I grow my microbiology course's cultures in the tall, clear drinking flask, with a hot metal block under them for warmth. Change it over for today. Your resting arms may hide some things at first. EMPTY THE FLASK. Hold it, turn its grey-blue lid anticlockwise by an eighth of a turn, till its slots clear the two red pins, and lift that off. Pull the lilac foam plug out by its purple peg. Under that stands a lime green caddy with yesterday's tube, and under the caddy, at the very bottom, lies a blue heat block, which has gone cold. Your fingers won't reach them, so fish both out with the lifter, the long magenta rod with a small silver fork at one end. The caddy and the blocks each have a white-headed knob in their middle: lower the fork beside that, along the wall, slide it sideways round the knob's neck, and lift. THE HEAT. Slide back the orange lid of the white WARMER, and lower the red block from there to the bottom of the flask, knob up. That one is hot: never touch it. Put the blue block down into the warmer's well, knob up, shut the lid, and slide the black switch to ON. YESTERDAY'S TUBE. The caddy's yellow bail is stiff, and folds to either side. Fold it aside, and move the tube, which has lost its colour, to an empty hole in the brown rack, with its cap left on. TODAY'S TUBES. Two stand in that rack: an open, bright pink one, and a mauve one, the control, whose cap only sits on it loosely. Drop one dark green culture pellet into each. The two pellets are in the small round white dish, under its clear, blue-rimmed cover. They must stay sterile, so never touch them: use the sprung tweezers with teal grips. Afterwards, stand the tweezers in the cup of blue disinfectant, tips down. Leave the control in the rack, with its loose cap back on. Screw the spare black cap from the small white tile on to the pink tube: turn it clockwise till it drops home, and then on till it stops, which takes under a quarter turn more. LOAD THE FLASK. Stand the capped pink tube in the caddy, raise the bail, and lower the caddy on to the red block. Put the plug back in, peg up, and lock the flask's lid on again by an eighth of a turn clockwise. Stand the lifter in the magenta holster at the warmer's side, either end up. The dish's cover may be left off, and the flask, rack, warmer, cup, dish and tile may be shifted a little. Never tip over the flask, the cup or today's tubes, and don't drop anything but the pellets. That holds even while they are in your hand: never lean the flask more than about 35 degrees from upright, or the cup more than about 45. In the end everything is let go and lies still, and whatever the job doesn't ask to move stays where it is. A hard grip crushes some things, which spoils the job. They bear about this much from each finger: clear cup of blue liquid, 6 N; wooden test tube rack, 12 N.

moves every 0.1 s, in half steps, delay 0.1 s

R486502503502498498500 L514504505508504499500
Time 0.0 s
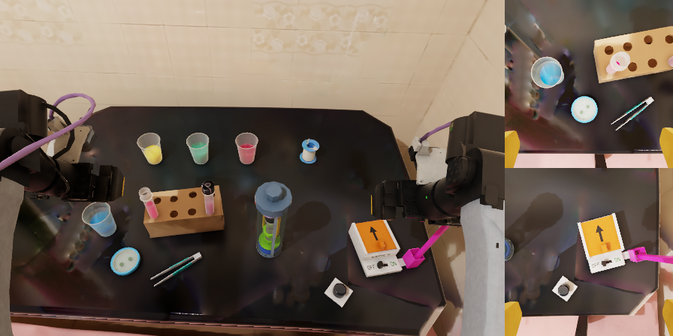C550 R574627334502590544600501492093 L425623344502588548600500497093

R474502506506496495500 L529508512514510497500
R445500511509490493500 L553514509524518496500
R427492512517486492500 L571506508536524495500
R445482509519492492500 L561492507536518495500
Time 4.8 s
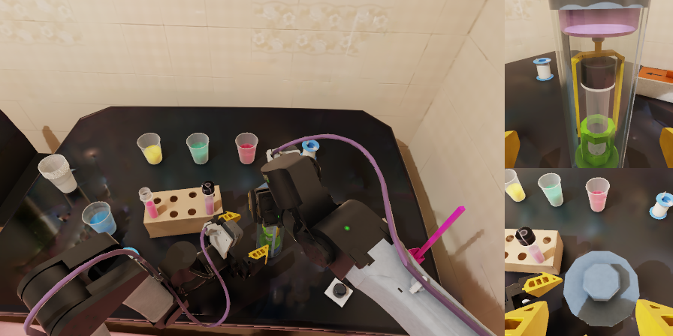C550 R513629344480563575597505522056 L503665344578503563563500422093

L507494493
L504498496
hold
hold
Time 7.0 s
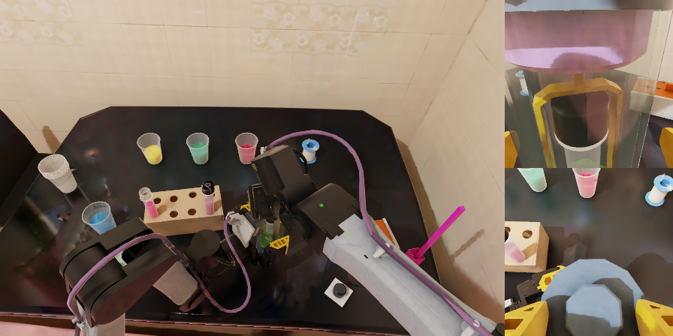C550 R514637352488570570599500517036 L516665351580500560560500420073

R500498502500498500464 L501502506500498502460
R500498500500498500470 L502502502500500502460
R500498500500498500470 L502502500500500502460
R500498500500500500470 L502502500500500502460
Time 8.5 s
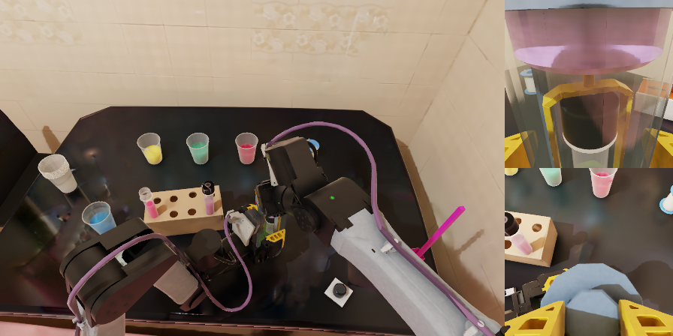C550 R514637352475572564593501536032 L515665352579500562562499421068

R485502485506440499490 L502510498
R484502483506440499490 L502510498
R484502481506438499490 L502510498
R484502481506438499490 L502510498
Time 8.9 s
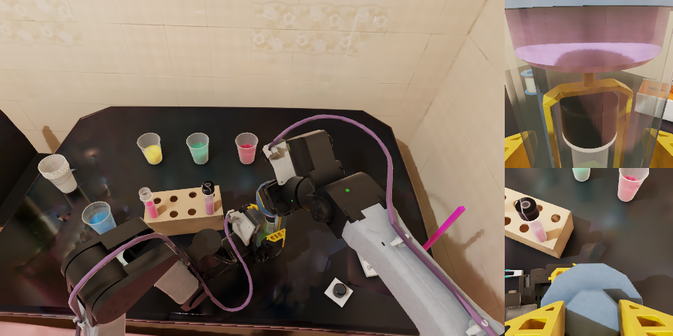C550 R514637352460572556582502557032 L516665352579500562562499421068

R484502483506436499490 L500510498
R487502485504438500490 L500510498
R486502483502440500490 L500510498
R489502485502446500490 L500510498
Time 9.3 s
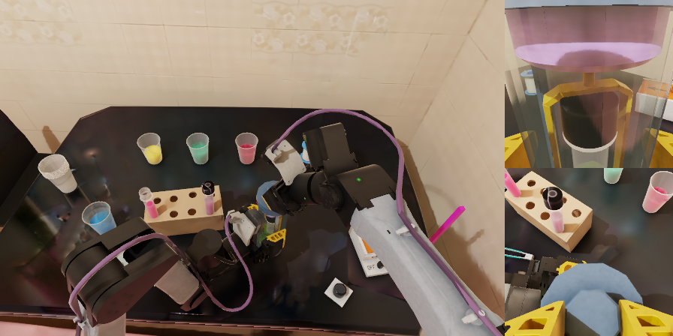C550 R513637352446571545565501576032 L516665352579500562562499421068

R491500487502452500490 L500510498
R493502489502464500490 L500510498
R495502490500474500490 L498510498
R493502493502484502490 L498510498
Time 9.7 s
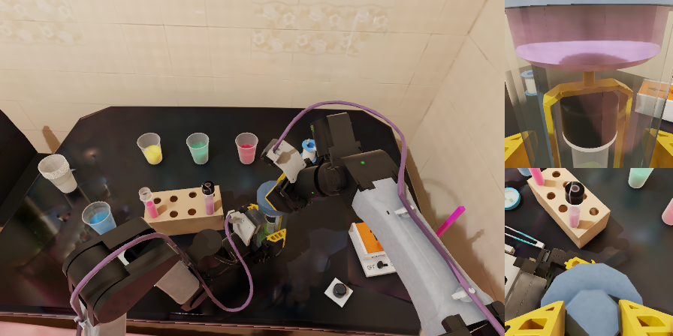C550 R513637352441572536553501585032 L516665352578499562562499422068

R493502493504484502490 L498510498
R489508491504490500490 L498510498
R485514489504496500490 L498510498
R487508491504504500490 L498510498
R494502495504512502490 L498510498
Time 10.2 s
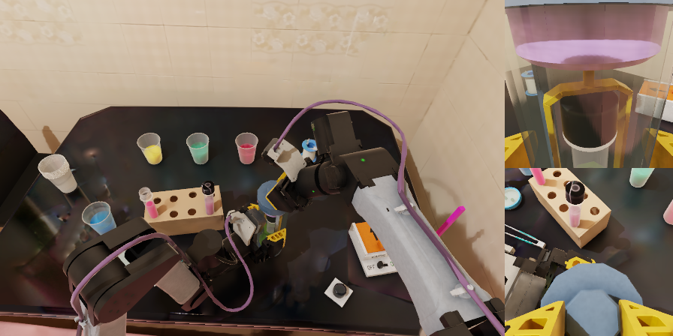C550 R513637352441572536553501585032 L516665352578499562562499422068

R493492491502510502490 L498510498
R495482488500508502490 L498510498
R493482489 L498510498
R493474489 L498510498
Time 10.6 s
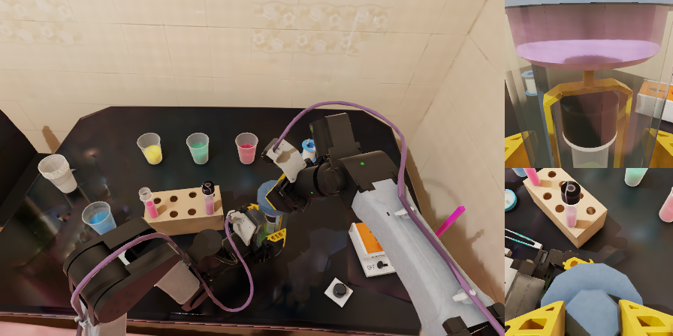C550 R514637352443572538556501583032 L516665352578499562562499422068

R493470489 L498510498
R493466489 L498510498
R493474489 L498510498
R491478489 L498510498
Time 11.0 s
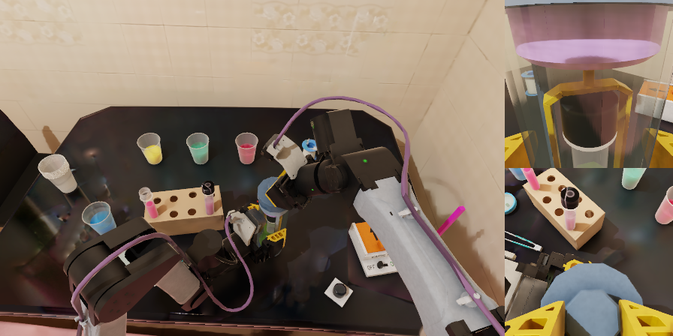C550 R514633352443572540557500582032 L516665352578499562562499422068

R491480491 L498510498
R491478493 L498510496
R489482491500500502490 L498510496
R489496489 L498510496
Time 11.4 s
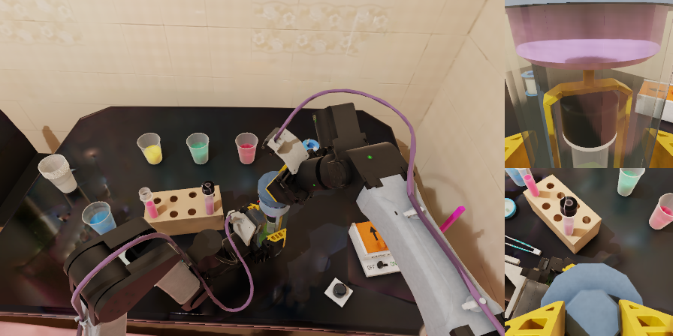C550 R514629353443570543557497582032 L516665352578499562562499422068

R491506487494498501490 L498510496
R489506487494498503490 L500510496
R489506487494498503490 L500510496
R489506487494498503490 L500510496
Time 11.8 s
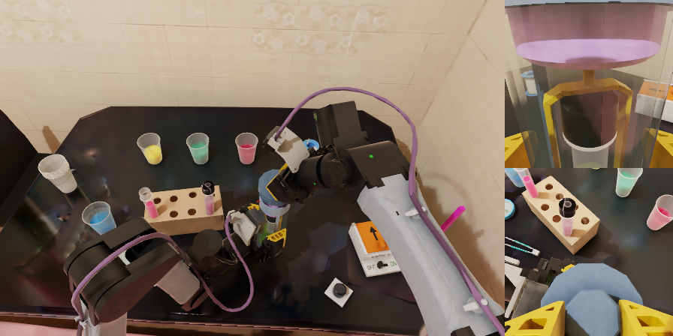C550 R514629353443571543558497582032 L516665352578499562562499422068

R489506487494498503490 L498510496
R489504489494498503490 L498510496
R491504491 L498510496
R493504493 L500510496
R495502494 L500510496
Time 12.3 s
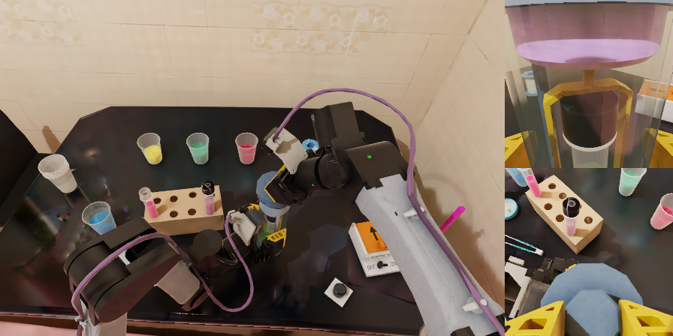C550 R513629352443571541557499582032 L516665352578499562562499422068

R496502496 L498510496
R498502496 L498510498
L498510496
L500510496
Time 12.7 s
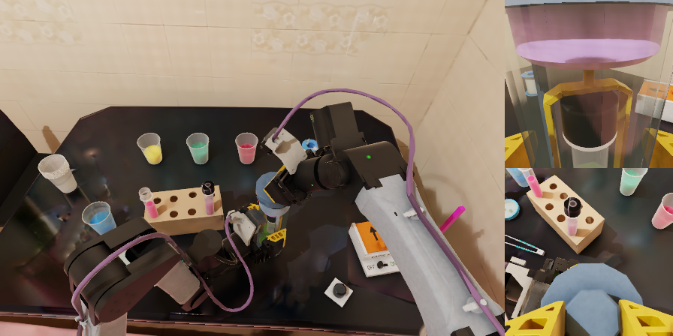C550 R513629351443571541557499582032 L516665352578499562562499422068

L500510496
L498510496
L498510496
R504492504498502498490 L500510496
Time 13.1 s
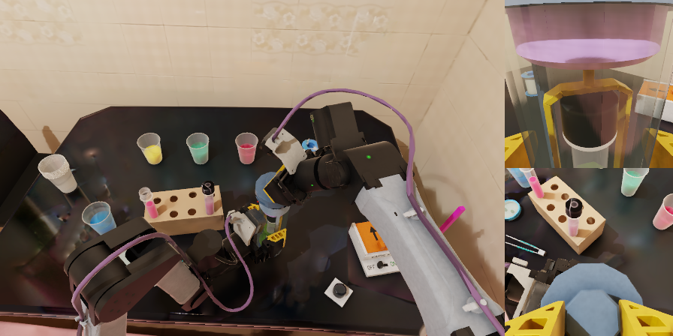C550 R513629351442571540557500582032 L516665352578499562562500422068

R507484509496502498490 L500510496
R509454529496504498490 L498510496
R510426549498508498490 L498510498
R513416583502512500490 L498510496
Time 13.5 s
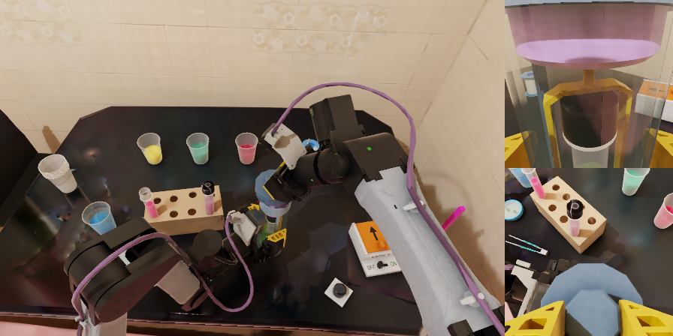C550 R512623354442571540557500582032 L516665352579499562562500421068

R525424604502516500490 L500510496
R537474603500520500490 L500510496
R544522591498520498490 L498510498
R547552574496520498490 L498510498
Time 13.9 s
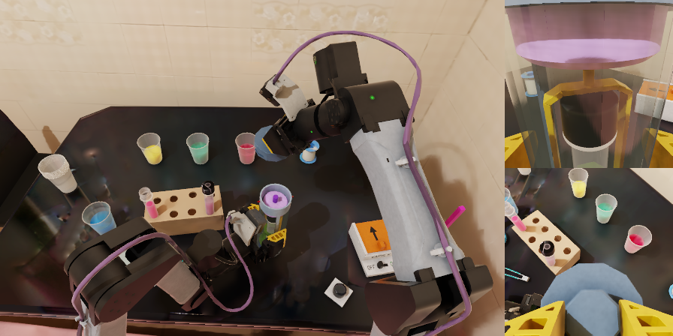C550 R514614370444569546562498578032 L516665352579499562562500421068

R536540567500516498490 L498510498
R538548573508518499490 L500510496
R543556577512518499490 L500510496
R549560576516520499490 L500510496
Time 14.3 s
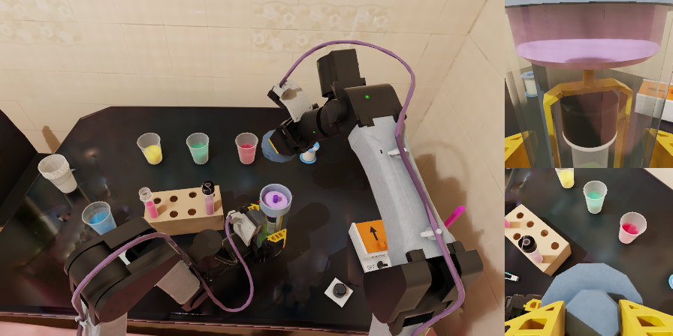C550 R517625376447572544566503575032 L516665352579499562562500421068

R550546568522520500490 L498510498
R548536562526520500490 L498510498
R547532552528520500490 L498510498
R540498547530516499490 L500510496
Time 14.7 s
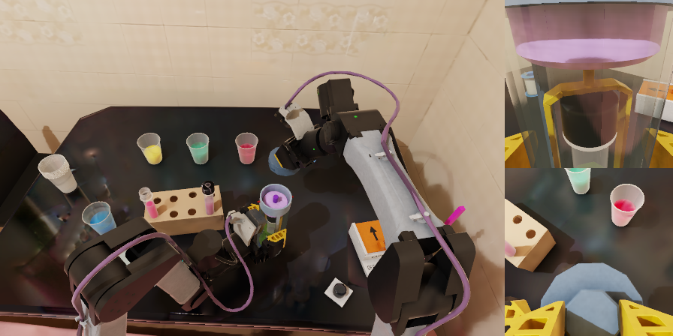C550 R522642381450573546571505570032 L516665352579499562562500421068

R540498543530516499490 L500510496
R540506541530516497490 L498510496
R545530534526518498490 L498510498
R539514533522516498490 L498510498
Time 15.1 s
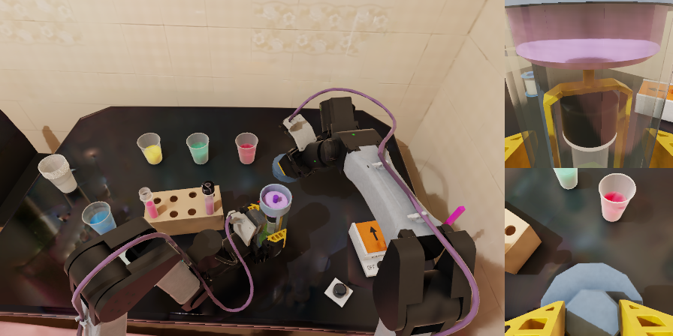C550 R525651382451572550574503568032 L516665352579499562562500421068

R539516535522516498490 L500510496
R537516535524516498490 L498510496
R541538529522516496490 L498510496
R538528527520514496490 L498510498
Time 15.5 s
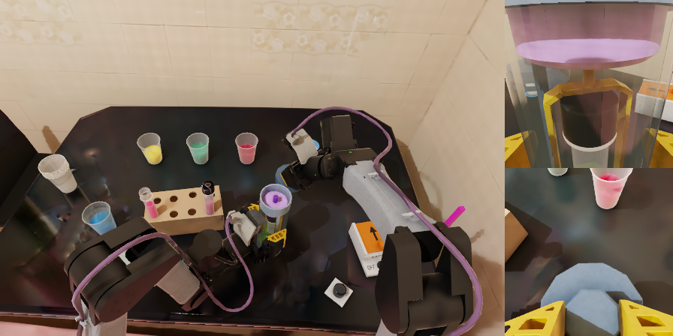C550 R527662381453572551576503565032 L516665352579499562562500421068

R536524527524514496490 L498510496
R532526525524514498490 L498510498
R532536519522514498490 L500508496
R532520521522514496490 L500508496
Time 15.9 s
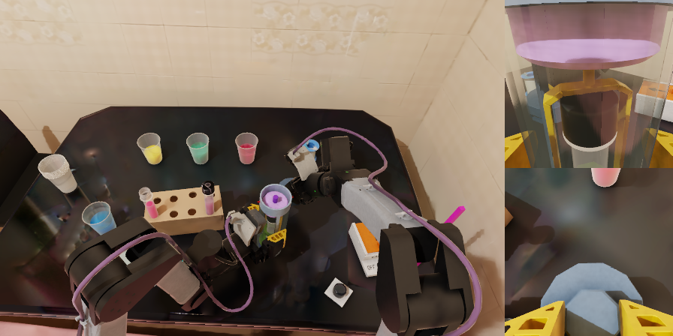C550 R529674379454572552577503563032 L516665352579499562562500421068

R530508527522514496490 L500508498
R529502530522512496490 L498508498
R528504524520512496490 L498508498
R528506522516512497490 L500508498
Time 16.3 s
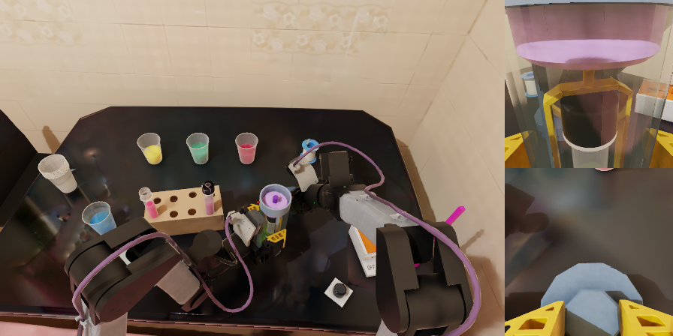C550 R529679378455570555578501562032 L516665352579499562562500421068

R528504522514512497490 L500506498
R526500524514512497490 L500506498
R526502524514510497490 L500506500
R526502524512510497490 L500506500
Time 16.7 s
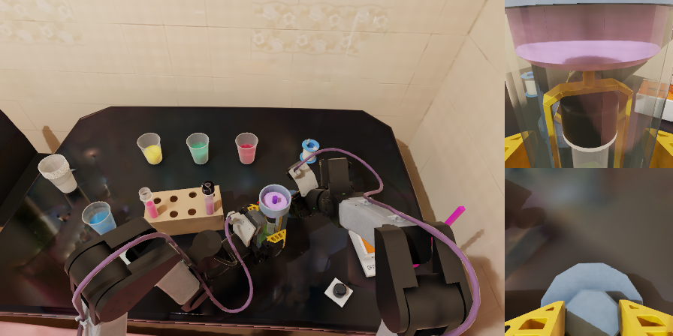C550 R530681377456570556579501561032 L516665351579499562562500421068

R526504524510510495490 L500506500
R526508524508510495490 L500506500
R526510522508510495490 L500506500
R526510520506510495490 L502506500
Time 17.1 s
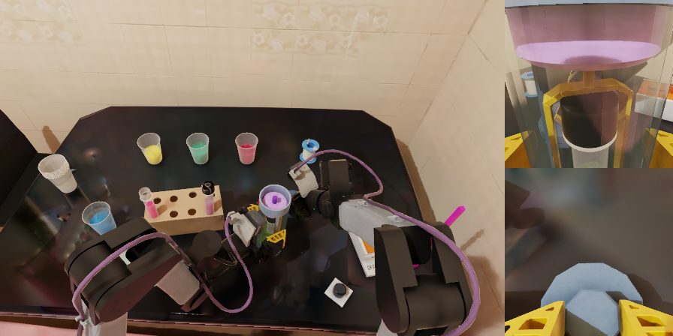C550 R530681377456569557579500561032 L516665351579499562562500421068

R526510520506510495490 L502506498
R526508520506510495490 L502504500
R526508520506510495490 L500506500
R526508520506510495490 L500506500
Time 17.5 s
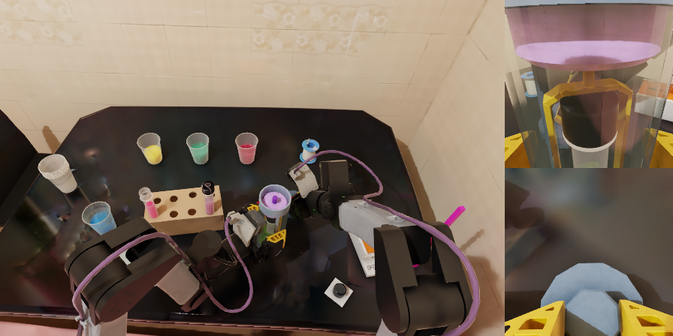C550 R530682378456569558580500561032 L516665351579499562562500421068

R524508518506508495490 L500504500
R515504513504506498490 L500506500
R507500507 L500506500
L502506498
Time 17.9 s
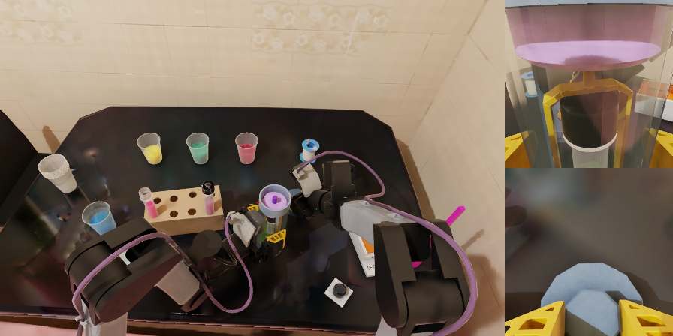C550 R533683380460568561582497557032 L516665351579499562562500421068

L502506500
L500506500
L500506500
L500506500
R496506500 L502504500
R494510503496498500490 L500506500
R494522501494498499490 L502506500
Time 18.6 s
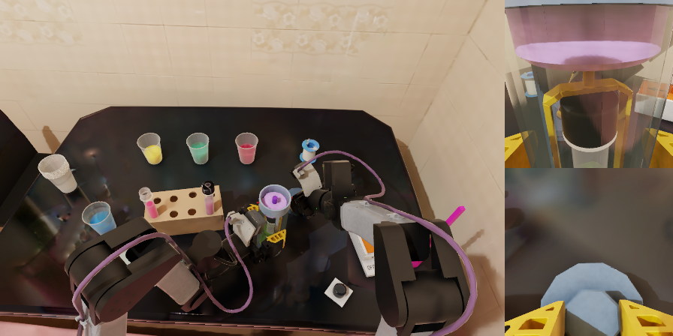C550 R533683380460568561582497557032 L516665351579499562562500421068

R494528499492498499490 L502506500
R494524499494498499490 L502506500
R492520499494498499490 L500506500
R492510501 L500504500
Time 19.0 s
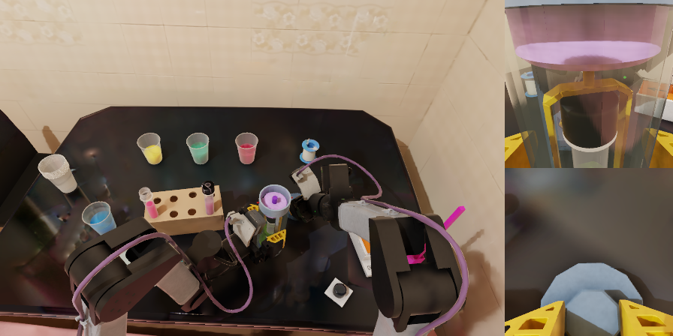C550 R533689379460571558582499557032 L516665351579499562562500421068

R492502501 L500506500
R494498503 L502506500
R492498503 L502506500
R492498503500498500520 L502506500
R492498501500498500520 L500506500
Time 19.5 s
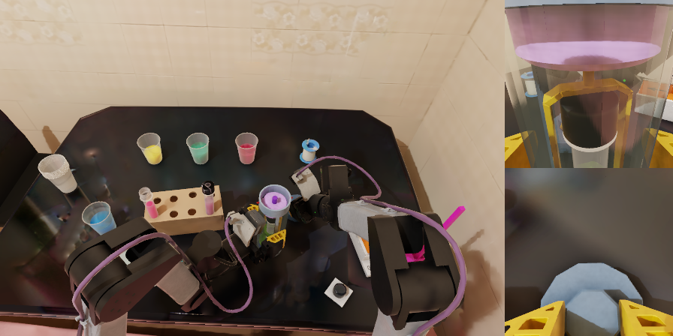C550 R533689379460571558582500557033 L516665351579499562562500421068

R496498502500498500518 L500506500
R496498502 L500506500
R496496502 L502506500
R496496502 L502506500
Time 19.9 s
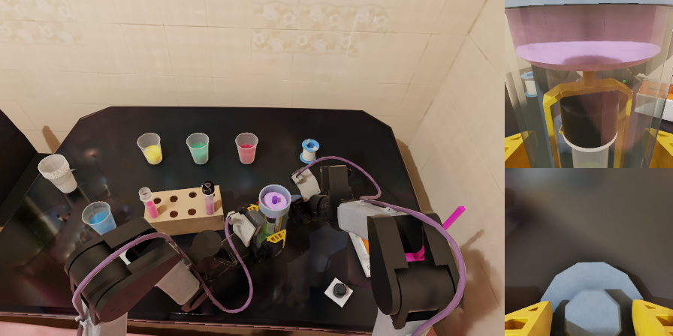C550 R533690379460572557582500557050 L516665351579499562562500421068

R503484492498500500500 L502506500
R512474481494500501500 L500506500
R514450471490500499500 L500504500
R511422465490500499500 L500506500
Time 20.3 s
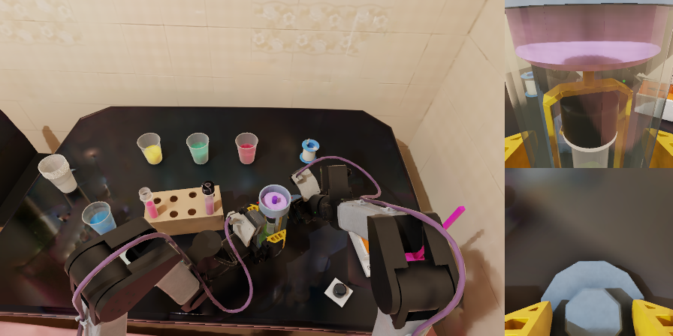C550 R533690378460574554582502557050 L516665351579499562562500421068

R500380476490504501500 L502506500
R493358485488508499500 L502506500
R487354485484512499500 L500506500
R486364475476516498500 L500506500
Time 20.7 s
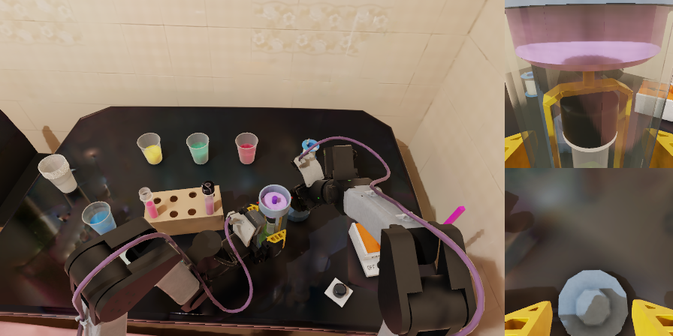C550 R533669381462574556584502555050 L516665351579499562562500421068

R482378459470516497500 L500506500
R484384451466518497500 L502506500
R481390441463520495500 L502506500
R476402434461522493500 L502506500
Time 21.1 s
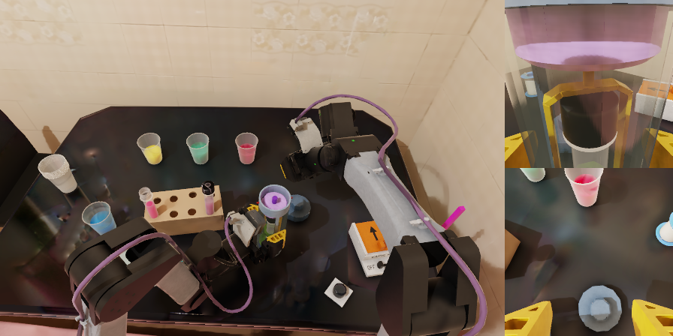C550 R528643381465576555587504549050 L516665351579499562562500421068

R469422422457522490500 L502506500
R466438413453524488500 L500506500
R457452403459526488500 L500506500
R453460400467530487500 L500504500
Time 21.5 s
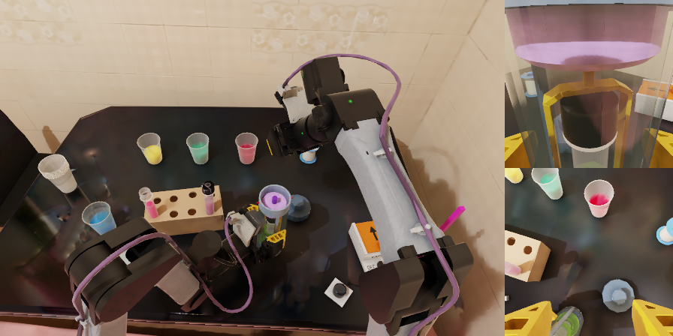C550 R518623376469580551590508543050 L516665351579499562562500421068

R469508392469528485469 L502506500
R487544399473528484469 L502506500
R508568409472526482484 L502506500
R518538430487524487500 L500504500
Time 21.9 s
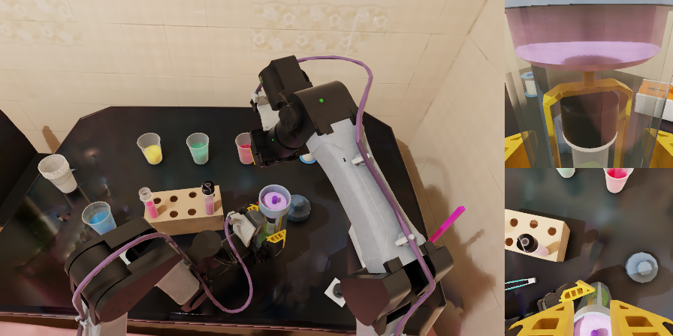C550 R510629361479589539594507534020 L516665351579499562562500421068

R518510450499518494500 L500506500
R519504460506514495500 L500506500
R517504468506512497500 L500504500
R512504475506510497500 L502506500
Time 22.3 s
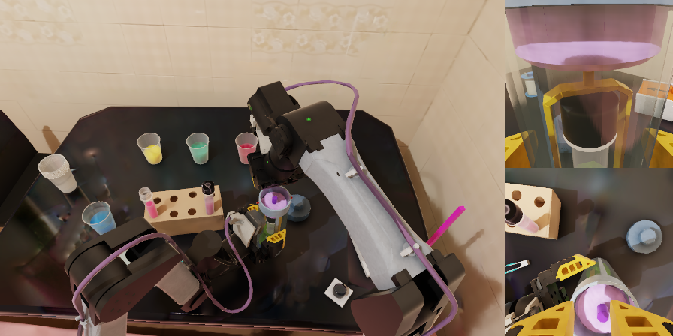C550 R511633354485592537596505528020 L516665351579499562562500421068

R510502481506508499500 L502506500
R510502481506506499500 L502506500
R512500481506506499500 L500504500
R511492483508504499500 L500506500
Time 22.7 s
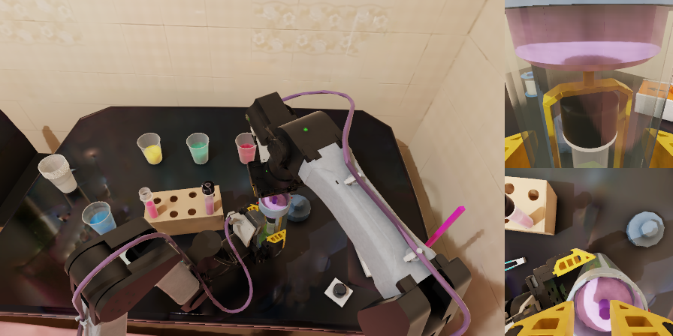C550 R511637353486592536597504526020 L516665351579499562562501421068

R513492483508506499500 L500506500
R514494481508506497500 L502506500
R514494481506506497500 L502506500
R513490485506504497500 L500504500
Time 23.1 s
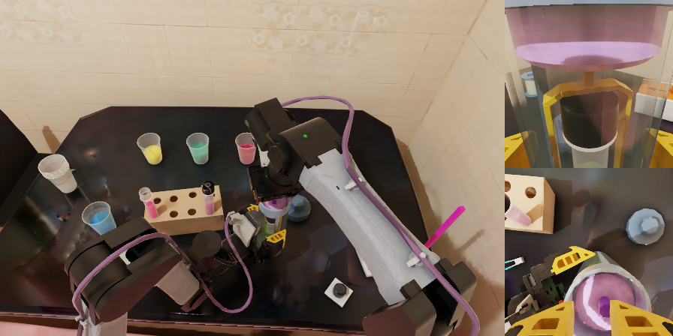C550 R512638351487592537597504524020 L516665351579499562562501421068

R513488487506504499500 L500506500
R513488487506502499500 L500506500
R513488487 L500506500
R513486487 L500506500
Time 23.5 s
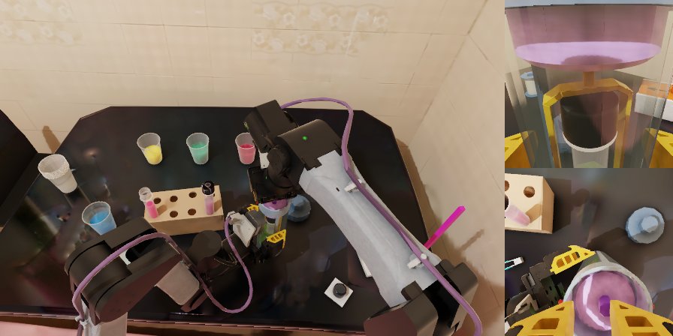C550 R512638351487592538597503524020 L516665351579499562562501421068

R509486489 L502504500
R505492494 L502506500
L500506500
R500506500 L500506500
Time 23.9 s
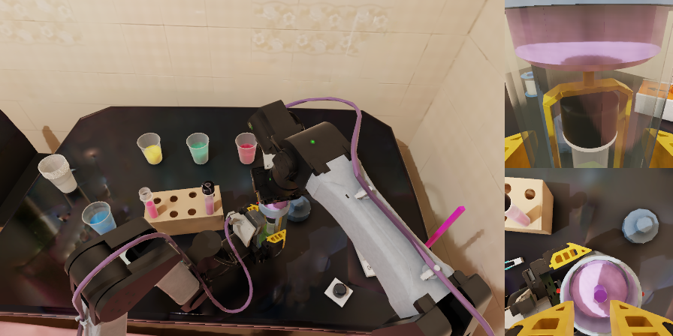C550 R513635350488591541597503523020 L516665351579499562562501421068

R500506500 L502504500
R500504502 L502504500
L500506500
L500506502
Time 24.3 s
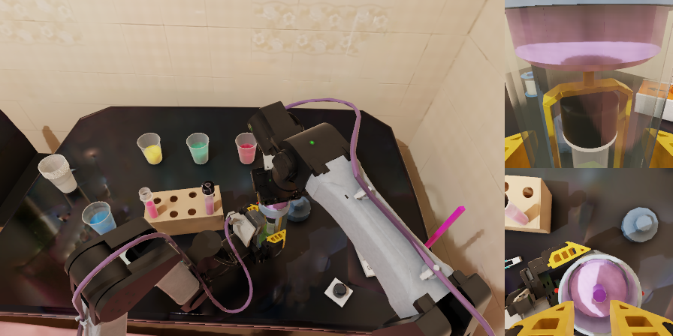C550 R513636350488591540597503523020 L516665351579499562562501421068

L500506500
R507516507496504496500 L502506500
R513528511492506495500 L502506500
R513540513487506493500 L502506500
R509550511485506491500 L502506500
R509552509485504491500 L500504500
R513544507487504491500 L500506502
R511530507492504495500 L500506500
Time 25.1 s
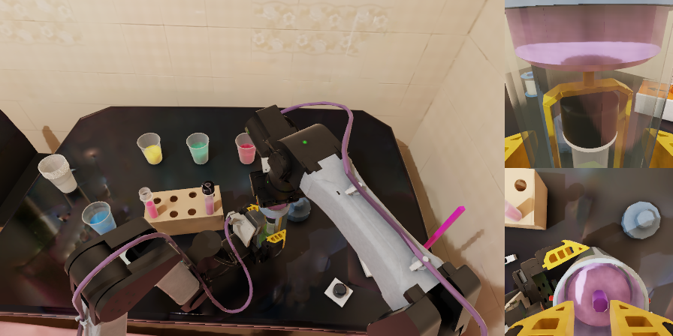C550 R513640350491593536597501523020 L516665351579499562562501421068

R511522509494504495500 L502504500
R511522507494504497500 L502506500
R511522507492504497500 L500506500
R511522507492504497500 L500504500
R511522507492504495500 L502506500
R508522505492504497480 L502506500
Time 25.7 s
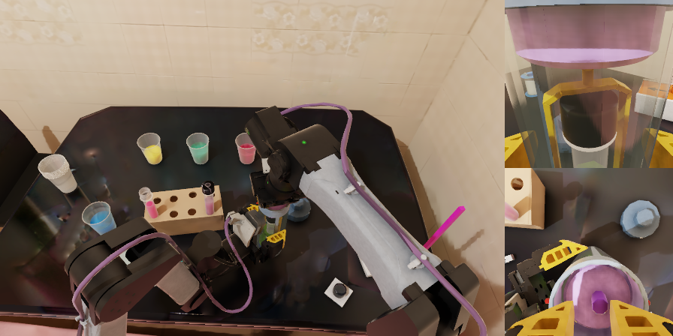C550 R514641351491593536598501522020 L516665351579499562562501421068

R506522503492502497481 L502506500
R502522500492502497494 L502506500
R501522494490500497500 L500504502
R503522492490500497500 L500504502
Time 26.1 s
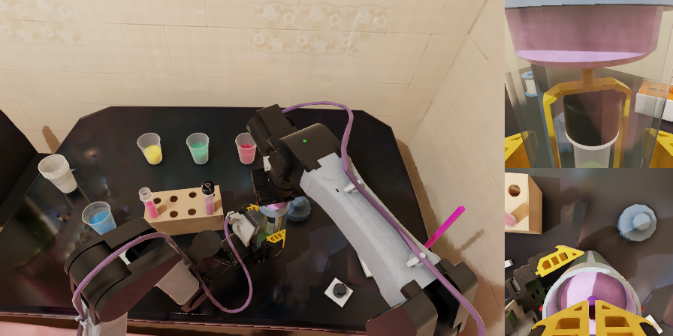C550 R514640352491592538598501521000 L516665351579499562562500421068

R503522492490500495500 L500504500
R503522492490500495500 L502504500
R503522492490500495500 L502504500
R503502490490500497500 L502504500
R505482490492500497500 L502504500
R505468490492500497500 L502504500
R507454485494500499500 L500504500
R507446485498500500500 L500504502
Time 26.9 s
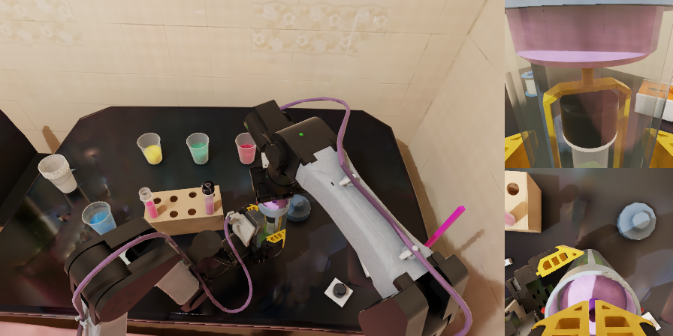C550 R514638353493593536598500521000 L516665351579499562562500421068

R505448486500500502500 L500504502
R503442486508498505500 L502504500
R501432486517498511500 L502504500
R501440484517498511500 L502504500
